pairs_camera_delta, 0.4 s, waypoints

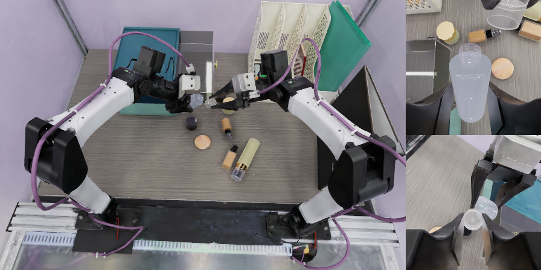R 32 -97 709, -98 19 8, -19 -98 2, 25. L -38 -103 790, 82 17 55, 0 96 -28, 40. Camera 834, 1 -48 -88

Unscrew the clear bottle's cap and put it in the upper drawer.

R: position x=-7 y=-30 z=+29 rotation rx=-5.0 ry=+10.0 rz=+5.7 grip=-25 | L: position x=-19 y=-71 z=-22 rotation rx=+3.7 ry=-5.1 rz=-12.8 grip=-40
